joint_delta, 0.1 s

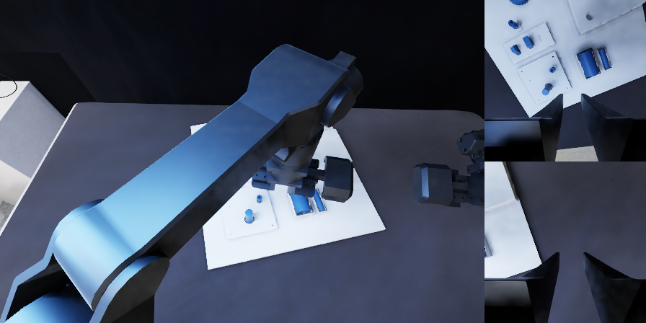R joints -5 83 64 -51 0 0, 320 -275 117, 34 -3 -94, -8 -100 0, 29. L joints -37 110 104 -79 -3 -28, 307 26 147, 10 -2 -100, -16 -99 0, 22. Camera 118 70 538, 52 6 -85, 5 -100 -4

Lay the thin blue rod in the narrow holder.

R500500500500500500501 L584420414509506568501
